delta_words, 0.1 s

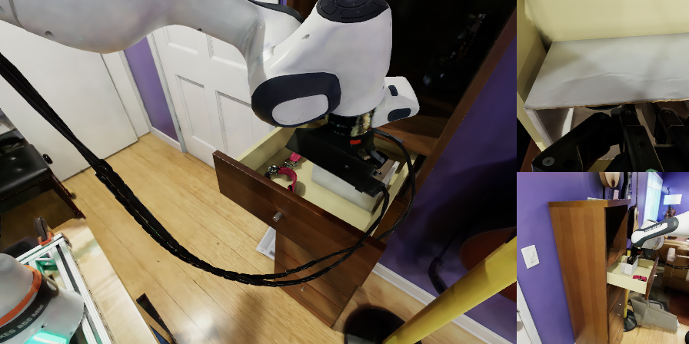R 187 377 396, 27 93 25, -68 0 73, 16. Camera 318, -2 70 72, 100 3 0

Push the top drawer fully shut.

R up 3 near 2 tipaway 0 open 1
